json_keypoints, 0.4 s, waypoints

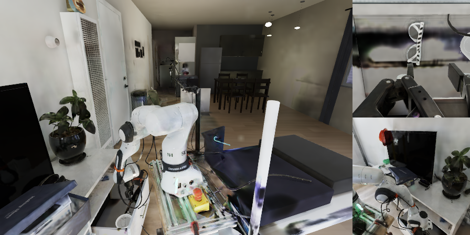R 225 -462 226, -4 5 -100, 32 95 4, 52. Camera 170 668 1247, -25 -91 -33, -96 26 0
{"arm": {"points": [230.3, -469.0, 345.3, 213.5, -496.6, 224.2, 236.6, -428.3, 226.9]}}

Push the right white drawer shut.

{"arm": {"points": [233.4, -469.0, 367.1, 213.6, -493.6, 246.0, 238.2, -426.4, 249.5]}}
